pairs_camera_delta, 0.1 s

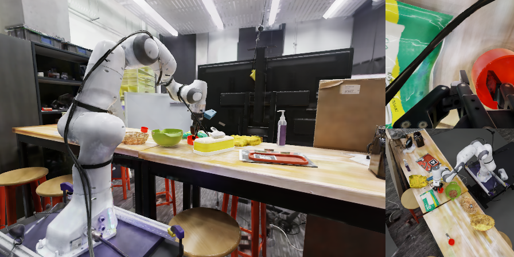R 13 53 1184, -9 94 33, -35 28 -90, 30. Camera 239, 1 -99 -13

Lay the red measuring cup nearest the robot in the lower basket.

position x=+0 y=+0 z=-2 rotation rx=-0.1 ry=+0.0 rz=+0.2 grip=-3
